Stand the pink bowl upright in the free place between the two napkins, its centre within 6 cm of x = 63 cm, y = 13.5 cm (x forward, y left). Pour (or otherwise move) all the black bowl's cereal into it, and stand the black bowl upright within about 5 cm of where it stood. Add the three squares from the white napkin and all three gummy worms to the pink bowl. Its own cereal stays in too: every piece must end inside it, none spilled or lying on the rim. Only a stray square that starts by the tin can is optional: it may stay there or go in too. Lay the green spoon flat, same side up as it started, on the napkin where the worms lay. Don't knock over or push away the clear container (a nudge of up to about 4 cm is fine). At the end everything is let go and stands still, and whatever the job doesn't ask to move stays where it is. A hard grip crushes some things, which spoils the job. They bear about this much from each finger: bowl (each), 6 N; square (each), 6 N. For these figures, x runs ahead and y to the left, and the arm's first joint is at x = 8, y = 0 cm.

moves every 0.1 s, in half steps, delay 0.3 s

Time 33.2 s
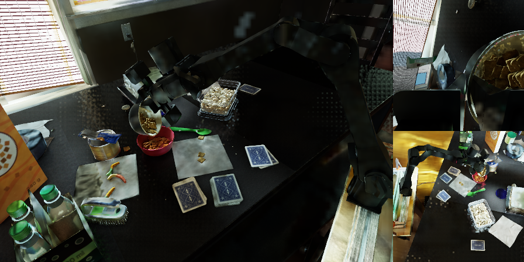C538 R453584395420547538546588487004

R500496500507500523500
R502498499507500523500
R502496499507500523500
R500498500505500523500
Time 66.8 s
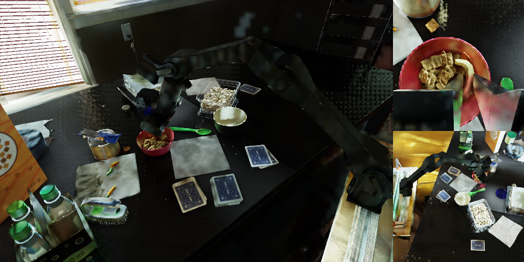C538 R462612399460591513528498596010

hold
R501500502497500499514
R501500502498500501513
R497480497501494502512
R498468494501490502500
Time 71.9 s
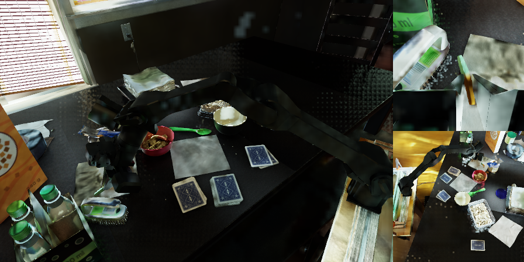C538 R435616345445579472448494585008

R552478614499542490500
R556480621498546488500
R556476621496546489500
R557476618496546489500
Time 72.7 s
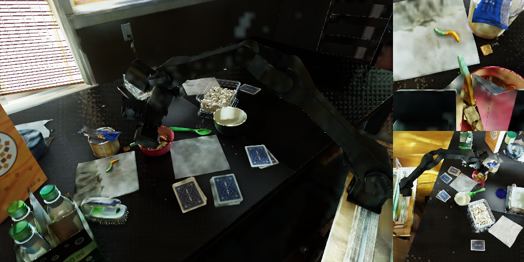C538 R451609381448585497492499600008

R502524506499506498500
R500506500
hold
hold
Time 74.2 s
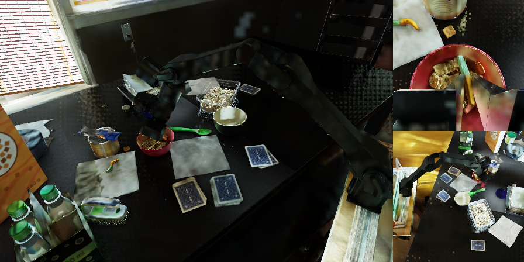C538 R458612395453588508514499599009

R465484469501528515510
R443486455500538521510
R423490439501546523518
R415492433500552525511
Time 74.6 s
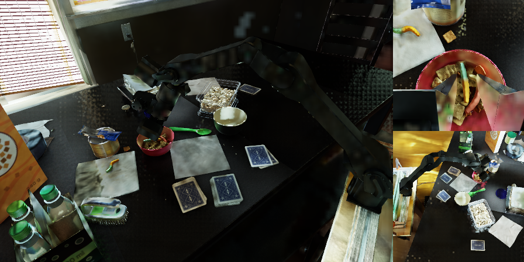C538 R457611394451587510519499598024

R418502434502550525518
R422506435500546525509
R441528454500538519512
R453540465501532516500
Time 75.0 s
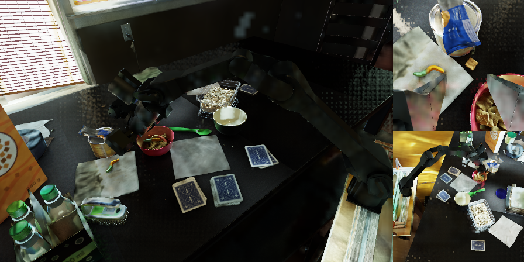C538 R440609381444577531551503586049

R477546487501520508500
R492538496501510504500
R500518500
R500508500
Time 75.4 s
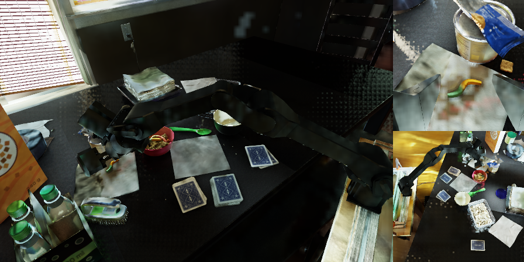C538 R430615372445569546570508571062

hold
hold
hold
hold
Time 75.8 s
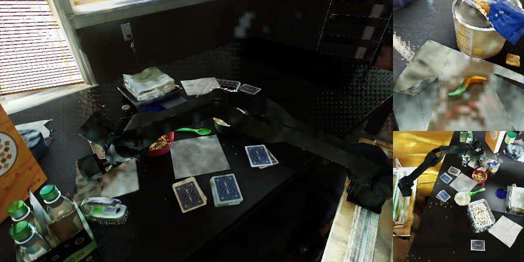C538 R429618372445568548571508570062

R502502499
R502508499498500501500
R503508501
R502510499
R501506502
R500510500
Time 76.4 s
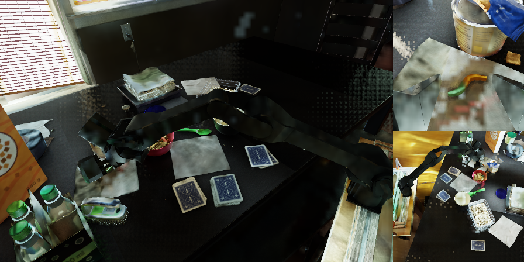C538 R429619372445569548571509570062

R500508500
R499508498
R499508498
R500506500
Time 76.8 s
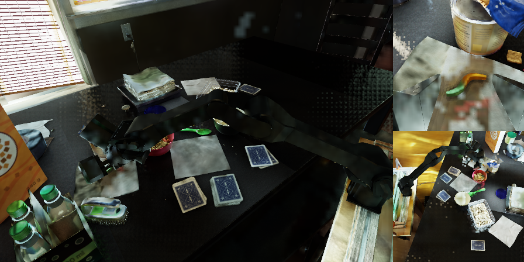C538 R429620372445568548571509570062

R500500500
R500500500
hold
hold
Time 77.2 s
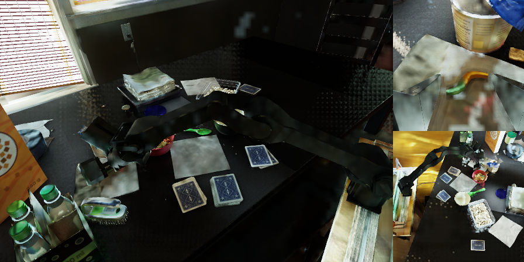C538 R429621372445568548571509570062

hold
R500500500
R500500500500500500460
R500502500500500500460
R500502500500500500460
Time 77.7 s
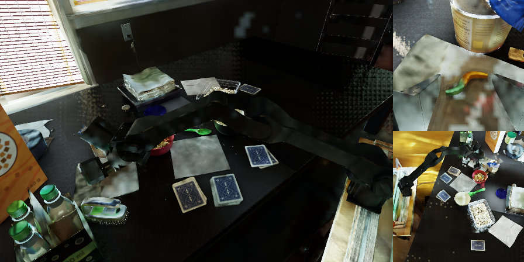C538 R429621372445568548571509570062

R500502500500500500480
hold
hold
hold
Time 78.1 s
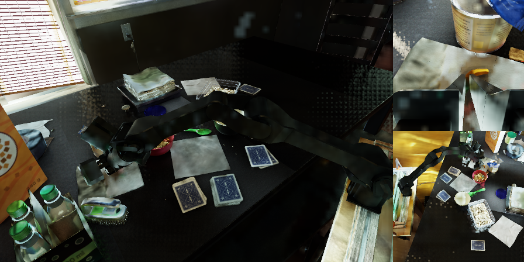C538 R429621372445568548571509570004

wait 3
R500492500
R502484499
R500466500
R500452500
R500464500
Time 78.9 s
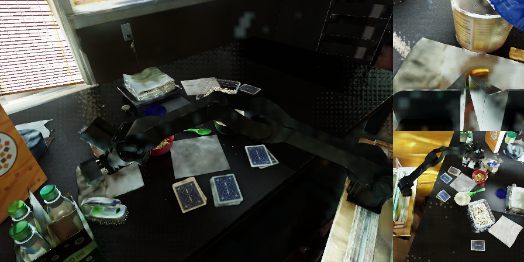C538 R429621372445568548571509570004

R500484500
hold
hold
hold
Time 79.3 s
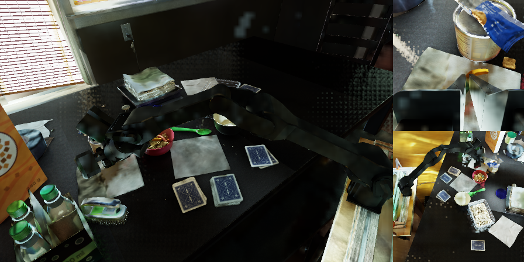C538 R429615372445568548571509570004

R500482500
R500466500499498498500
R509434501499494498500
R518410509500490500500
R552434525494478483500
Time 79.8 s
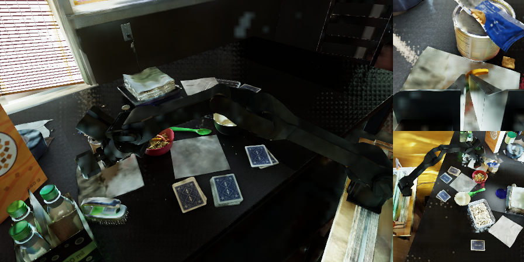C538 R430614372445569547571509570004

R583464541488468464500
R598508548487466460500
R594534545491466465500
R577552536491470473500
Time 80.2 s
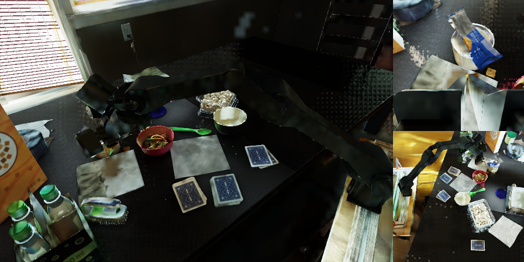C538 R436600375446575539564506577003

R565554532492474475500
R538546519495484485500
R515538508498492492500
R502520499
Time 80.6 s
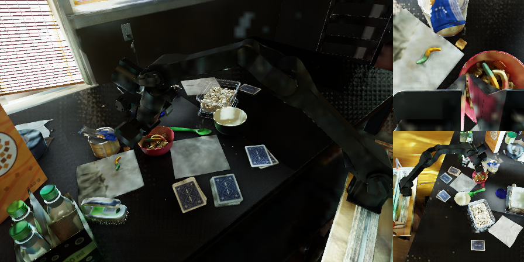C538 R454606384458588522546500589003

hold
hold
hold
R497496499
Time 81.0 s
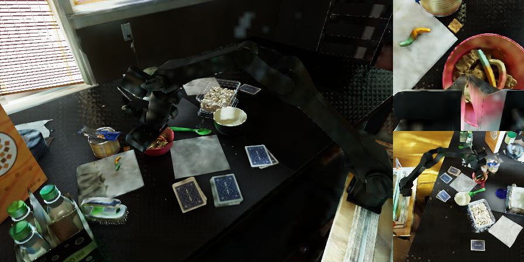C538 R458613386462591518541499591003

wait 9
R497486497501506504500
R492472494500512506500
R465478478501526516507
R442488464504538524507
R420506448505546530515
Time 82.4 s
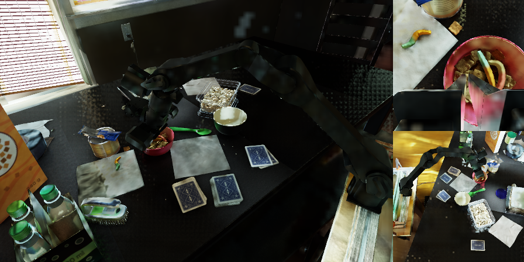C538 R457611386461590519543500590003

R411518445506550532510
R422532454505548528513
R434538458504540524505
R460538481501526516505
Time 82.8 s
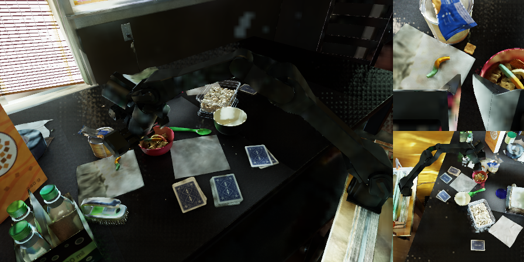C538 R445609378454582534565505576018

R484536495501514510500
R496520499
R501508502
hold
